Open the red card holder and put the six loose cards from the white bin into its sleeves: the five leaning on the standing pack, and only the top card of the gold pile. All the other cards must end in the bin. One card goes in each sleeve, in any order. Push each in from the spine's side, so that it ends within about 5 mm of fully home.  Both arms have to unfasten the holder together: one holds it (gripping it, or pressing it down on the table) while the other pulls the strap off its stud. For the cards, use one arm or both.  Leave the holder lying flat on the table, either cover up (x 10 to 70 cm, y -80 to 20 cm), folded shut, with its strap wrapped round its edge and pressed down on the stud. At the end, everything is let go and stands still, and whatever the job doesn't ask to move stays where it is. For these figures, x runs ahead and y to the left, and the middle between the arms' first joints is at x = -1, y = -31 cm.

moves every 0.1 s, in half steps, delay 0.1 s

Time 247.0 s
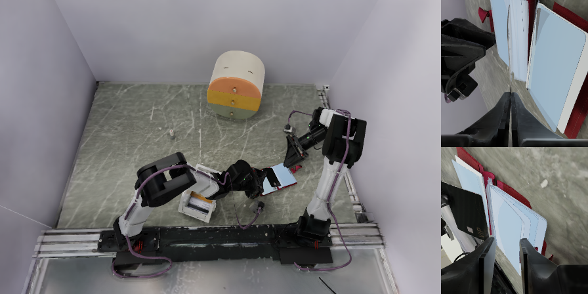C558 R572727369426562474558579522024 L554724357588544519458590485000

L500510498
L500510500
L500510500
L500510500
L500508500
L500506500
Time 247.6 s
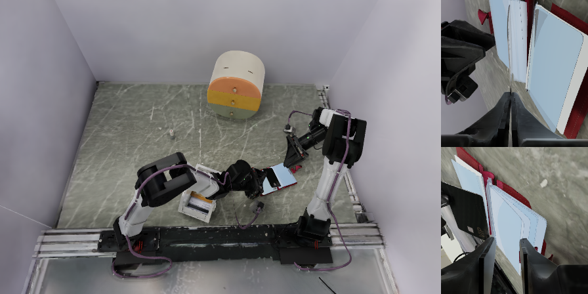C558 R572727369426562473558579522024 L554725357587545519458589485000

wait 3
L501500504
L499502504
L501502504
L499504504
L499502504
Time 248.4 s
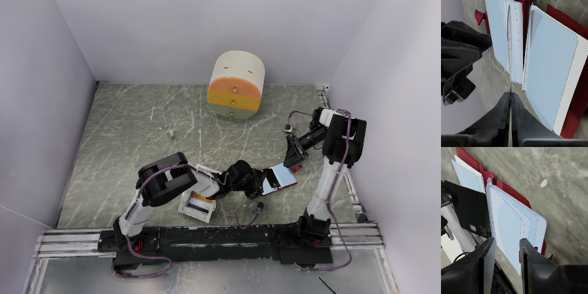C558 R572727369426562473558579522024 L554725357587545519457589485000

L499504504
L499504504
L499504504
L500504502
L498504502
L498504502
L498504502
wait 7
L500502500
L504504501
L506504501
L508504503
L510504503
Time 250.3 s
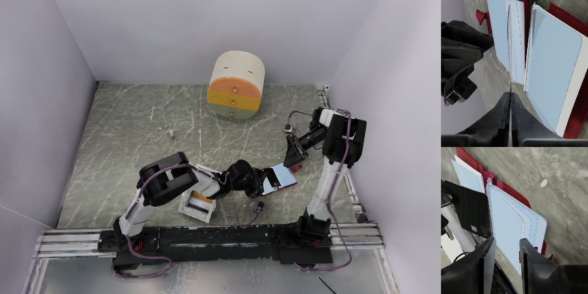C558 R573727369426562473558579522024 L555725358588544519458590486000

L512504502
L514502502
L514502502
L510504499
L507504497
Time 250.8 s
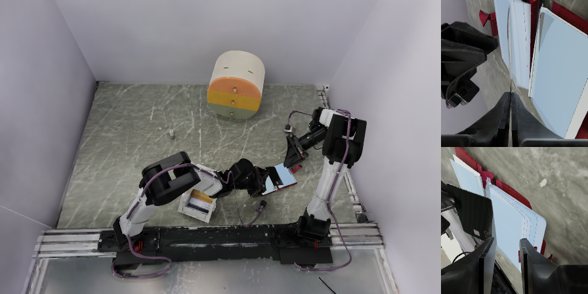C558 R573727369426562473558579522024 L557725359588544519459590486000

L503504494
L501504494
L501504494
L501504494
L501504496
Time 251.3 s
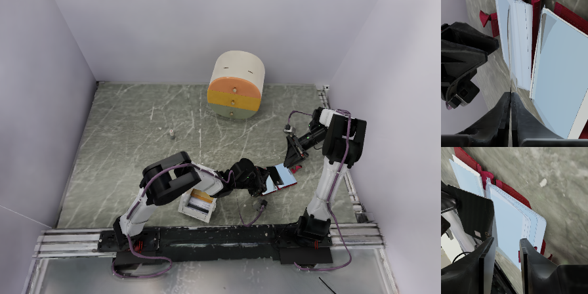C558 R573727369426562473558579522024 L557725359588544519458590486000

L501504496
L498504498
L498504500
L498504500
L498504500
L498504500
L496504499
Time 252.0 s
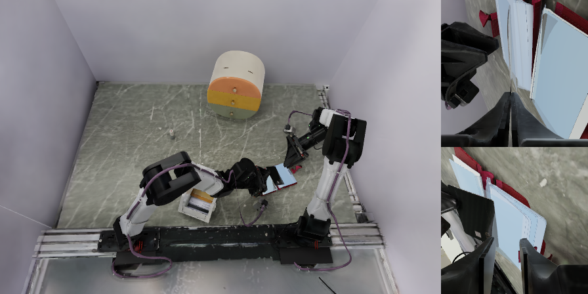C558 R573727369426562473558579522024 L558725359588544519458590485000

L504502503
L511502506500500498500
L519502507
L525502510
L527500508503500494500
L527500508503502494500
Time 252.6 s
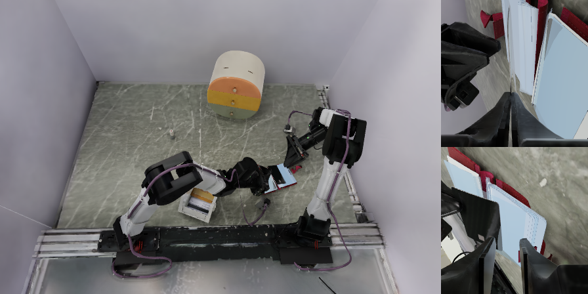C558 R573727369426562473558579522024 L560725361587544520458590484000

L525496506503502492500
L527496508503502492500
R510494501 L520492503505502491500
R518488499500498500500 L514490502506502489500
R516482498 L510486499508504487500
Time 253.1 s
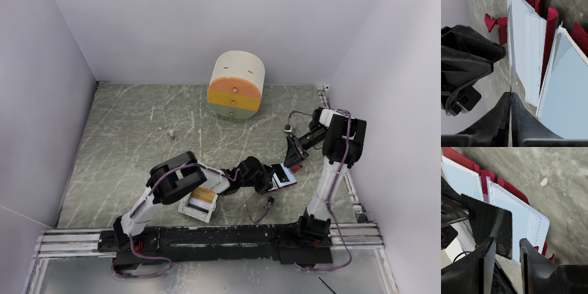C558 R573726369426561472558579521024 L563726362588542521460590484000

R514482500 L508484499508504485500
R514482500 L508480499509504483500
R512482500 L507476497509504481500
R512486504507498497500 L507474495511504479500
R513488506507498497500 L505470495511504477500
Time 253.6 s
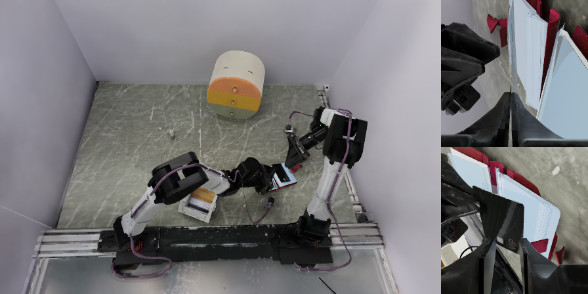C558 R573724368425560471557580519024 L564726363589540521463592485000

R507490505509498495500 L507470497511504479500
R502490502509498495500 L507468497511504481500
R502490502509498495500 L507468497508504485500
R496490499509498495500 L507468497508504485500
R494490499511498495500 L507468497508504485500
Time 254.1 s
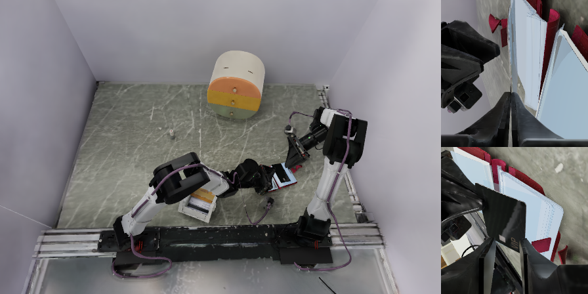C558 R573724367425559470556581518024 L564726363590537522465593486000

R494490501511498495500 L507468497508504485500
R491492505513498496500 L507468497508504487500
R489494506513500496500 L508468497508504487500
R491494507513500496500 L508470497508504489500
R495494509513500496500 L508474499507504491500
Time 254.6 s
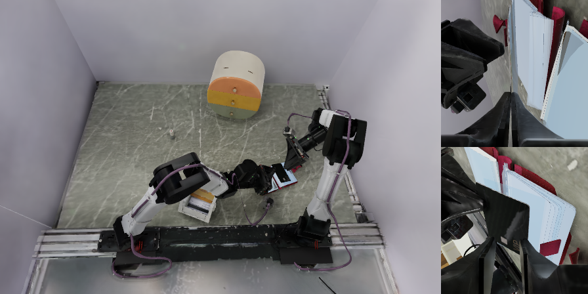C558 R571724364426559469557581517024 L564725362592534522469594487000

R498492514513500496500 L506480499505502495500
R498494514512500498500 L506482499505502495500
R498496514512500498500 L506484501505502495500
R498496514512500498500 L506484501505502495500
R498496514512500498500 L506484501505502497500
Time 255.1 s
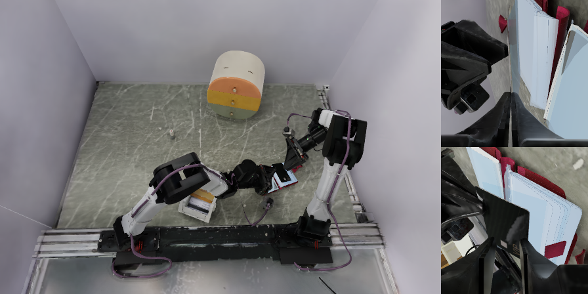C558 R571723365426560469557580518024 L564724362592532522470594488000

R498500512510500497500 L504488501
R499504508506500499500 L504490501
R502504502 L502492500
R502504500 L502492500
R502504500 L502492500
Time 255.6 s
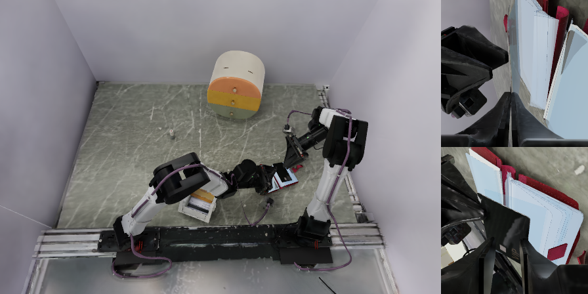C558 R570722366426562472558579521024 L564723362592532522470595489000

R502504500 L502492500
R502504500 L502492500
L502492500
L502492502
L502492500
L502492500
R507496505500500500505 L502492500
R515488508500500500505 L502492502
R523490511500500500507 L502492500
R527490512 L504492503
R531494507 L502492502
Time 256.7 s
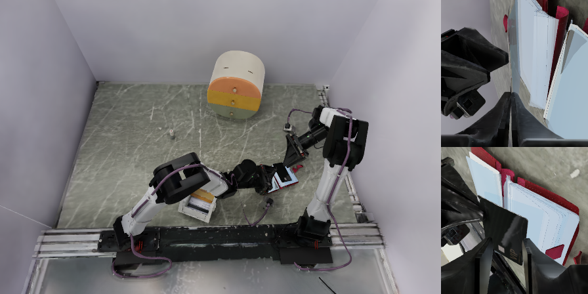C558 R571722368426563475558578524030 L565723362593531521470595490000

R531498498490498501500 L502492502
R522500491488496500500 L500492502
R514500484486496500500 L500490502
R509498481486496500500 L498490502
R509500481486496500500 L498490502
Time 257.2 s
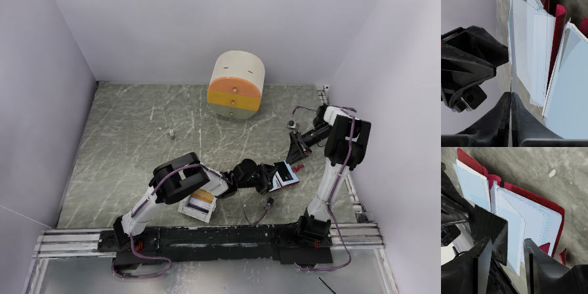C558 R574722371426563477558577526031 L565721362593529521472596491000

R509500481486496498500 L498496500
R509498481486496498500 L496504499495498503500
R501498478486496498500 L496508499495498505500
R494498475486496498500 L496512501495498505500
R494498475486496498500 L496510499495498505500
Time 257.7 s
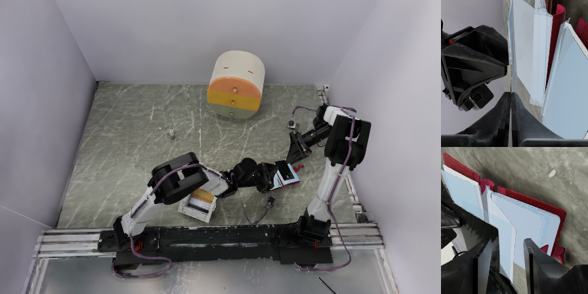C558 R574722371426563477558577526031 L566719362594528521473596492000

R490498474486498498500 L496510501495498505500
R487496480488498498500 L496508501495498503500
R486496482490498499500 L498504502
R484492484492498497500
R482490483492500497500
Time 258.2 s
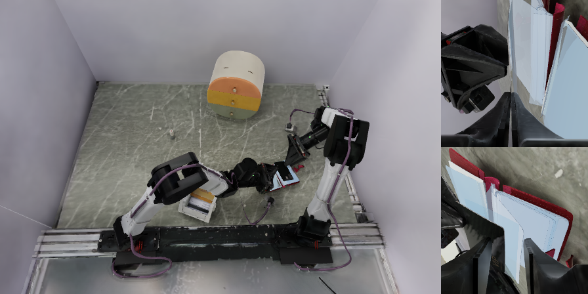C558 R572724368426562474557578524031 L565721362593531521471595490000

R482486485492500497500
R488484488 L499494504
R493484493 L499494504
R497484493 L500494502
R497484493 L499494504
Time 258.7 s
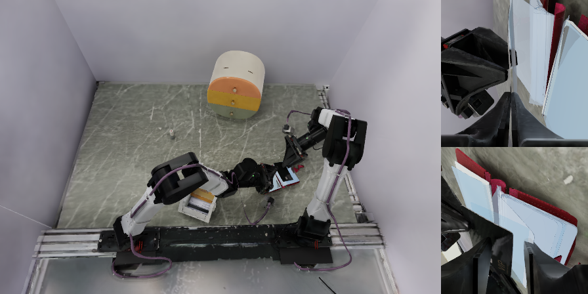C558 R570724367426562473558578524031 L565721362593532521470595489000

R497484493 L500494502
R497486493 L500494502
R497486493 L500496502
R497490492
R499492492
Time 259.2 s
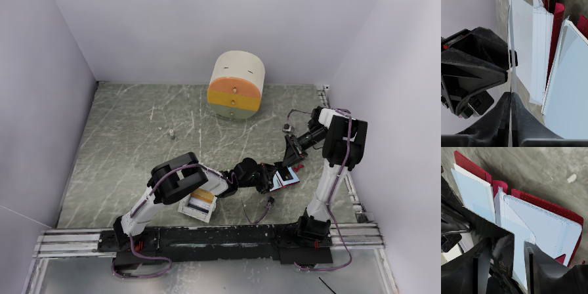C558 R570723367427563474558578523031 L565720362593530521471595489000

R501496494
R501498496
L500504500
L500504500
L498504500
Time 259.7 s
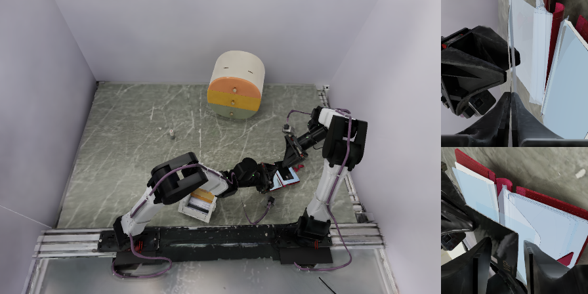C558 R570722366427562472558578522031 L565720362593530522472595490000

L500504500
L498504500
R506504501 L500508500
R510506503 L502510500
R512508504 L504514501
R513510506 L506516503
R513510506 L508518503
R511510506 L510518503
R512512504 L512522504
R512516504 L512524504
R512516504 L514524504
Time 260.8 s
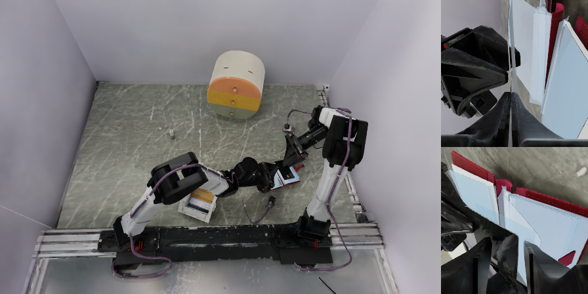C558 R570721367426562473558579521031 L566719363593529522472596490000

R510516503 L515526506
R508516503 L514528504499500506514
R506516501 L512528502497502510507
R504514501 L508526501496502514506
R502508500 L504530501493500517500
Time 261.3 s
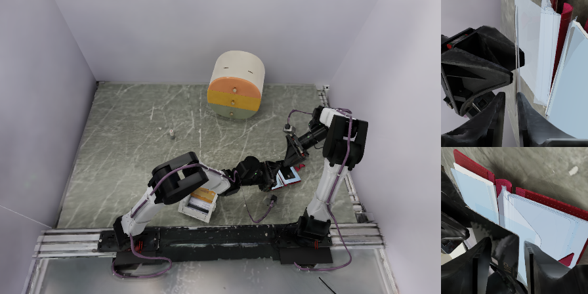C558 R571722367426562472558579521032 L567719363593531522471595489008

R502504502 L506526501493500519500
R502502502 L504526501493500521500
R502502502502500500495 L502526500493500523505
R500500502502502502495 L498528498492502525505
R500500502500502502495 L499528496492502527505
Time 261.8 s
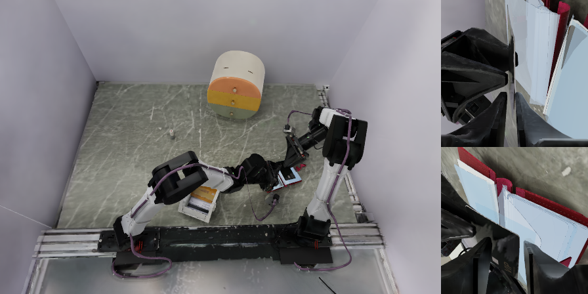C558 R572724367427562472558578523028 L568721364589540521462591485010

R500502502 L497528493490502531500
L497530493489502533500
L495530491489502535500
L495530491489504533505
R498496502 L493530491491504531505
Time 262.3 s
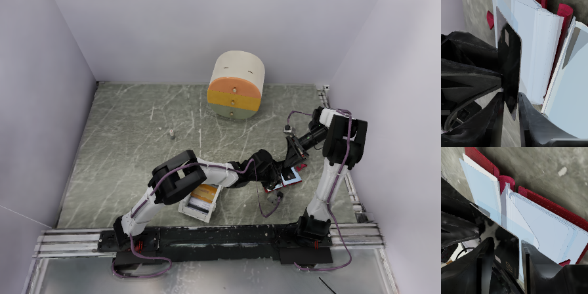C558 R572724367427562472558578522027 L569723365583553518451584479013

R498496502 L493532491491504531505
R498496502 L493538491491504531500
R498496502 L495540491491504531500
L497544492492504529500
L497546492495506523500
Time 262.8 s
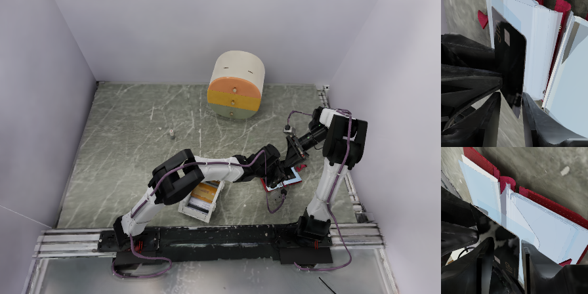C558 R572724367427562472558579522027 L569722365575564516440576475018

L497548492495506518500
L497546492498506514500
L497546492498506512500
L497546492498506512500
L497546492497504510500
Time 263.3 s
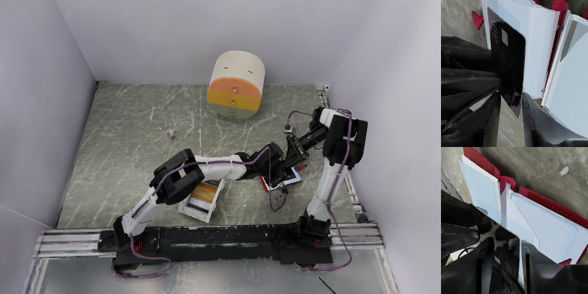C558 R572724367427562472558579522027 L569722365573566515438574475018

L495540489497504510500
L493530491495502507500
L493516493497502506500
L495508495
L496506497
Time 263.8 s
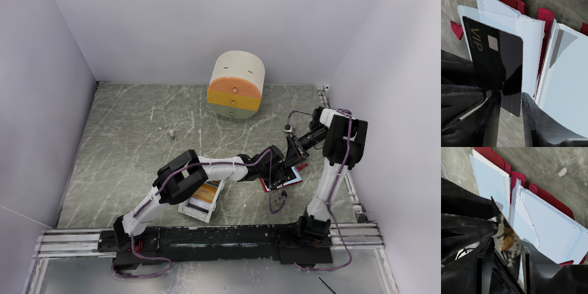C558 R572724367427562472558578522026 L568727364571569513435572476018

L496504497
hold
hold
hold
hold
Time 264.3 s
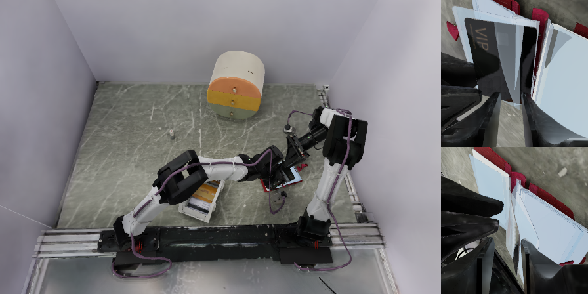C558 R572724367427562472558579522026 L568728364570570513434571476018

hold
hold
hold
R504502499 L494496497505492511500
R510504501 L491488495509486522500
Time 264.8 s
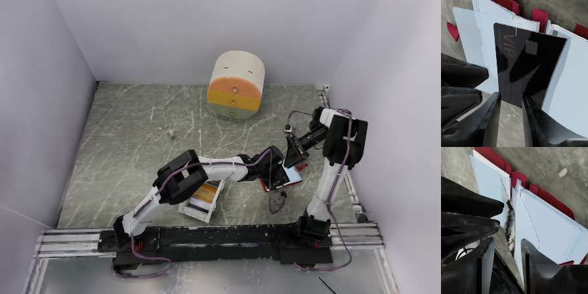C558 R572724367426562472558579522026 L568728363570570513434571476018

R516506502500502500500 L485488490507484533505
R520508503 L482488485506484541505
R524510503 L468510485497486548505
R524512503500502500500 L451534487490488553500
R518510503 L447544490489488547500
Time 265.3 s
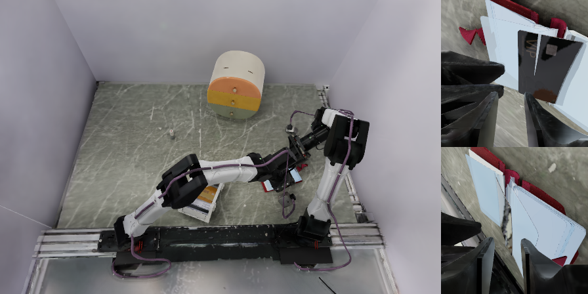C558 R574725368426562474558579520026 L570722360558580517424560476023

R514506498 L447546488489490545500
R510504499 L451538487490492541500
R508504499 L461528490493492533500
R508504499 L467528491494494527500
R508504497 L471530494497494524500
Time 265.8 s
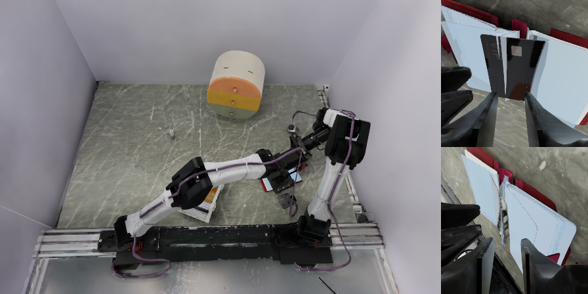C558 R575725368425562475558579520026 L566726359543589513415545472023

R507504497 L476530499497494520500
R507502495 L480524501500494514500
R505502497 L482516501500494512500
R503500496 L484508502501494508500
R503500496 L486506502501494508500
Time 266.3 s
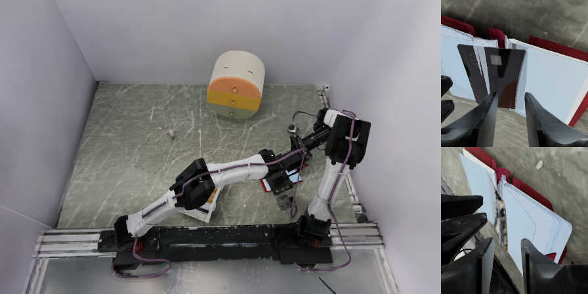C558 R575726369425561475558579521026 L564730358537592511413539471023

R503500496 L488506502501494506500
L488506502503494507500
L492506503503496505500
L493506503
L496506501
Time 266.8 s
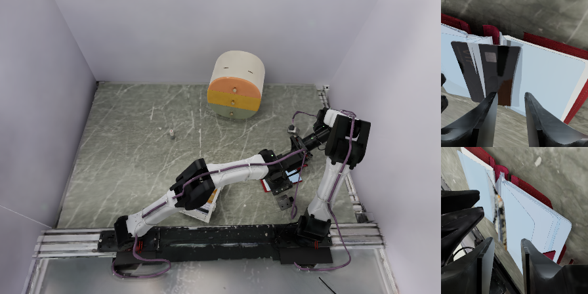C558 R576726368426562474558579521026 L563730358535593513412537469023

L496506499
L496506499
L498506498
L498506498
L498506498
L498506498
L498506498
L498506498
L498504498
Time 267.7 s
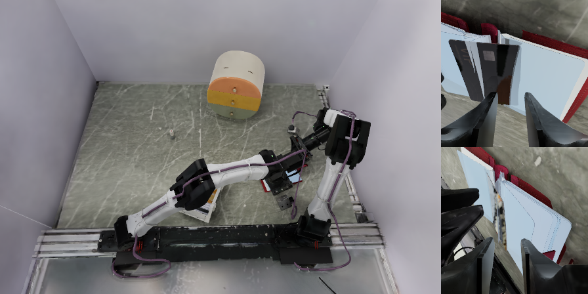C558 R576726368426562474558579521026 L562730358534593513412537469023

hold
hold
L504496501
L504496501
L512490502504500488500
L520486505507500479500
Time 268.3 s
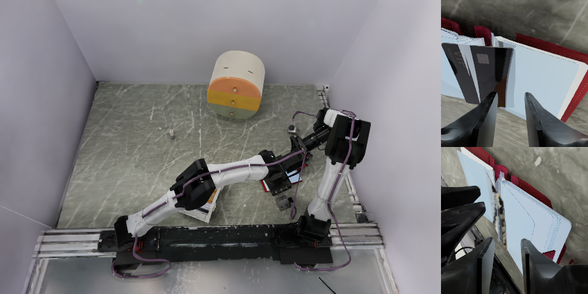C558 R576726368426562474558579521026 L562731358534593513412536469023

L527482508508500475500
L500500500500500500500
L500500500
hold
hold
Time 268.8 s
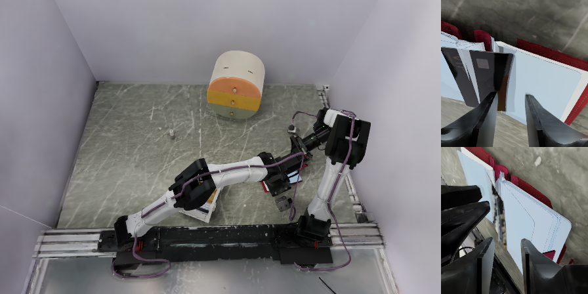C558 R576726368426562474558579521026 L563732358535593514413538469023

L496500497
L496500497
L498494498
L500486500
L502480500498500502500
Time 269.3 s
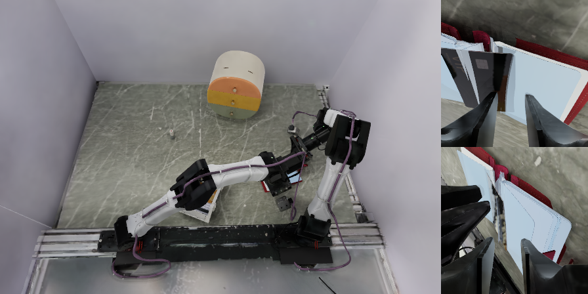C558 R576726368426562474558579521026 L562732358533593514412536469023

L506474503
L510474503499500496500
L512480504499500492500
L514486504502500488505
L517486507502500486505
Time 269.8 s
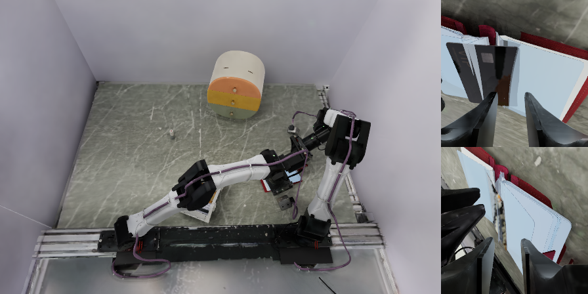C558 R576726368426562474558579521026 L562730358532594513411535469024

L521484507502500484505
L527472510505500480500
L529472510505500479500
L527472510505500479500
L523476509505500480500
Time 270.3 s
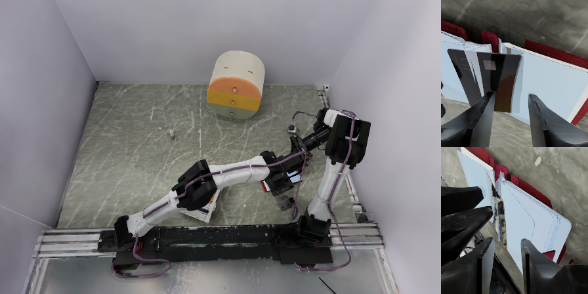C558 R576726368426562474558579521026 L564732359535592514413538470029

L519480507503500482500
L517484507502500486500
L514488504502500488500
L516488504502500488500
L517488507502500488500
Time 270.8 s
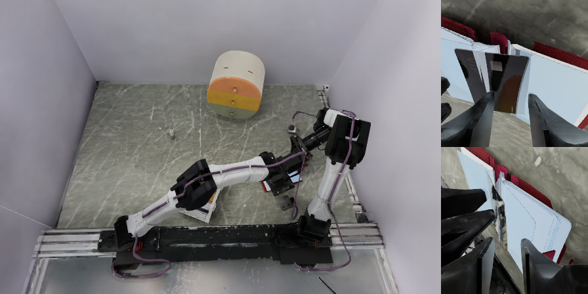C558 R576726368426562474558579521026 L565732359538591515414541470029

L519488507501500490500
L519488507499500490500
L523488507499500490500
L525488508499500490500
L521486507499500492500
